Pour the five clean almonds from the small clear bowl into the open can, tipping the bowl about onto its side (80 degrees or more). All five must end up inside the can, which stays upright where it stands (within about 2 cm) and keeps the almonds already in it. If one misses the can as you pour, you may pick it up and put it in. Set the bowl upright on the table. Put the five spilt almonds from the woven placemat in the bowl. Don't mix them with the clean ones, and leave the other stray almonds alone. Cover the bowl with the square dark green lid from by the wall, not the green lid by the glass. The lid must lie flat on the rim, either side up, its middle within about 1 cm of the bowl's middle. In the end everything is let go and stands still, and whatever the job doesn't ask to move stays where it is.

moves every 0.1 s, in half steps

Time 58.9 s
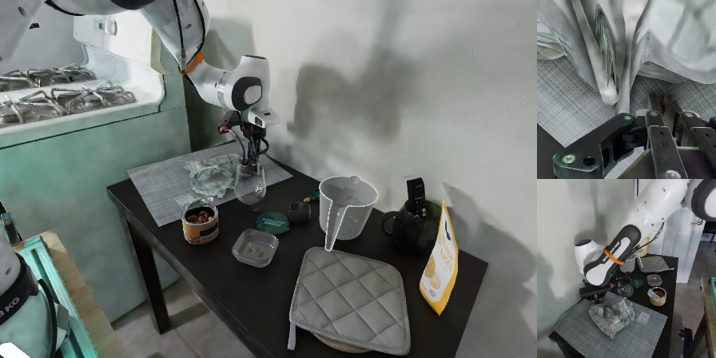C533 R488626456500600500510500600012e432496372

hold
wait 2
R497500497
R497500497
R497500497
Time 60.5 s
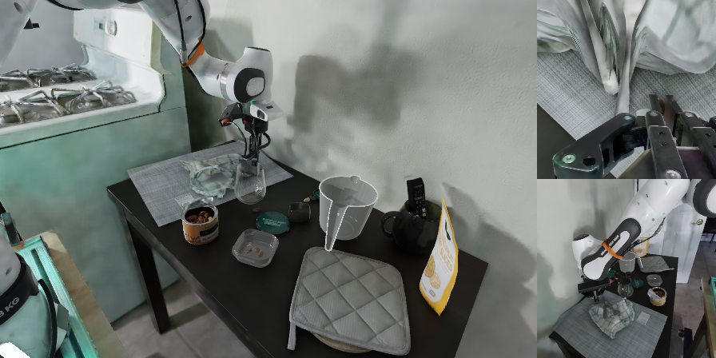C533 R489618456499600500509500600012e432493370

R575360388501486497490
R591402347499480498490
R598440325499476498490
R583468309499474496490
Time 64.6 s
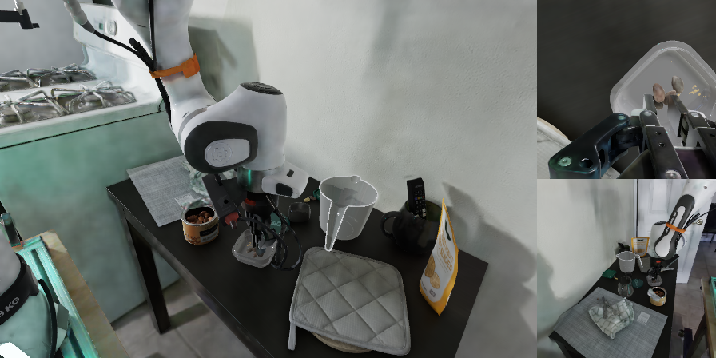C533 R494621361501600499462501593020e433463331

R510420526501498502500
R516386552501496504500
R536390600503488503500
R555408637503482501500
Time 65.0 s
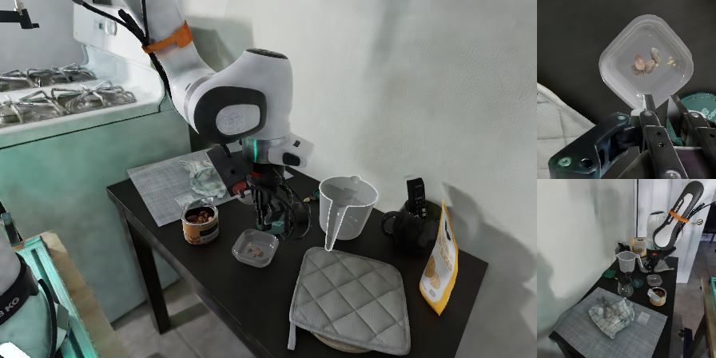C533 R497607370502600501459500591020e428459327

R570448664501478502518
R575484677498474501518
R574512688496472501514
R568530695496470501505
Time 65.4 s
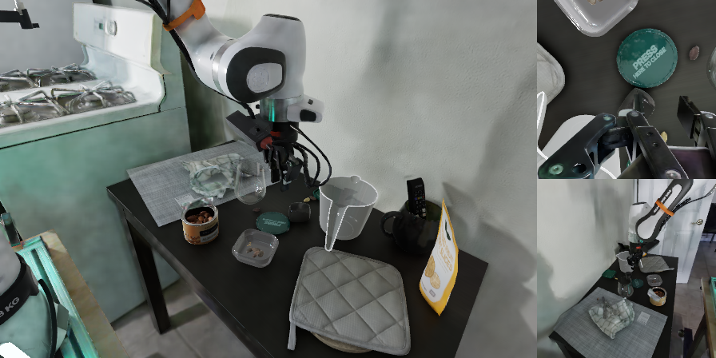C533 R506598394505600504449499586039e429462333

R545538702497466503500
R525538706497464503500
R491534702497464503500
R465530697497464503500
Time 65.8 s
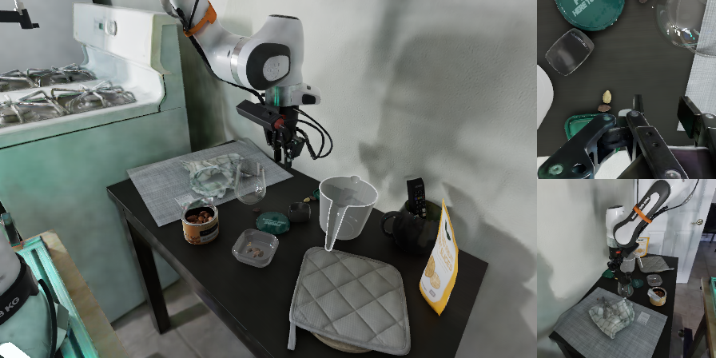C533 R507599423506600505436500577039e434471347

R441538690497466503500
R428546684497468503500
R438574650497476503500
R452600621497484503500
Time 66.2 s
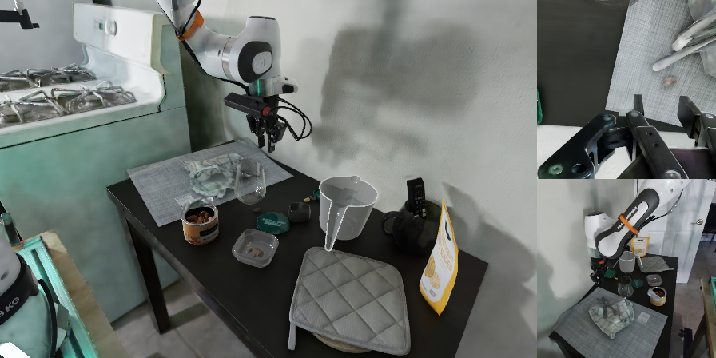C533 R496602448506600507425500566039e433479358

R478606574495492504500
R499600541495496504500
R510572524
R512546519
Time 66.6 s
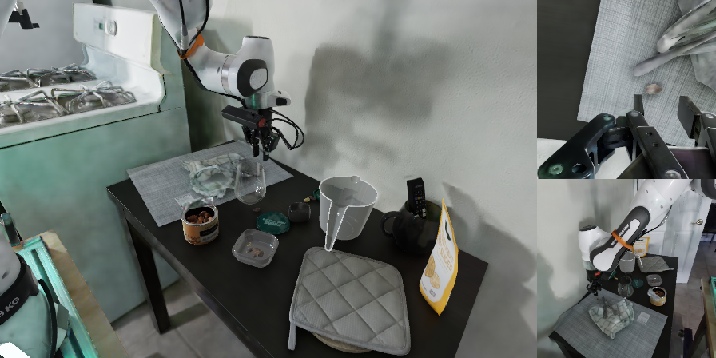C533 R493613453505600504424501565039e435487364

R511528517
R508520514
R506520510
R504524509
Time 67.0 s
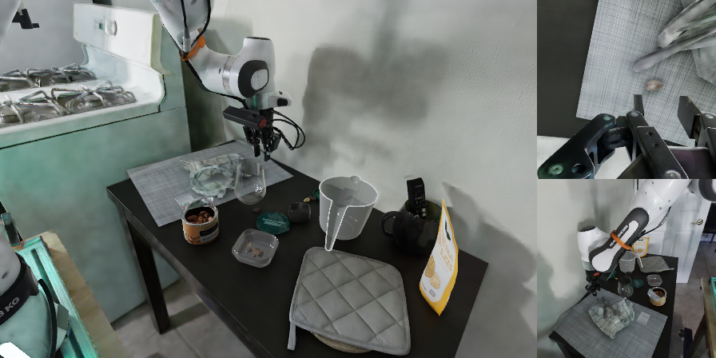C533 R494614454505600505424501565039e435488365

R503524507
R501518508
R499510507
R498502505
